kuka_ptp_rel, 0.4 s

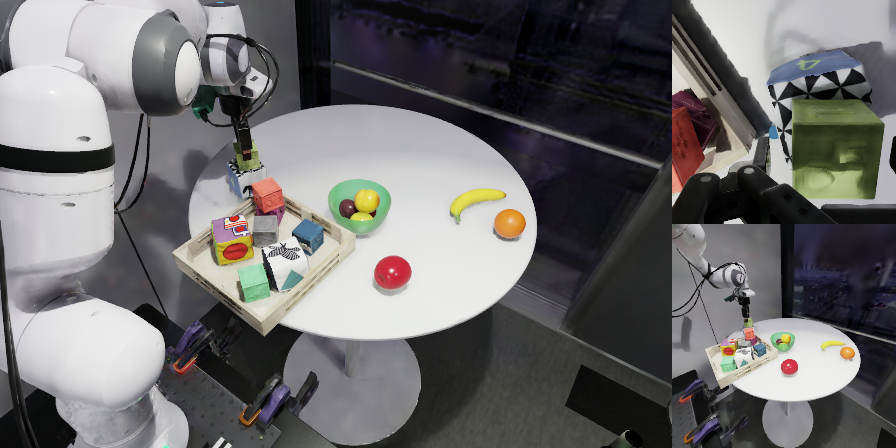R joints 15 27 15 -100 -9 125 69, 579 303 127, -2 -1 -100, 58 82 -2, 79. Camera -33 -419 773, 58 41 -70, 58 -81 0

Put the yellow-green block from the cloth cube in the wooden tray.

PTP_REL {A1 0.04, A2 0.23, A3 -0.07, A4 -0.16, A5 -0.09, A6 0.38, A7 0.03}
GRIP(80.4)
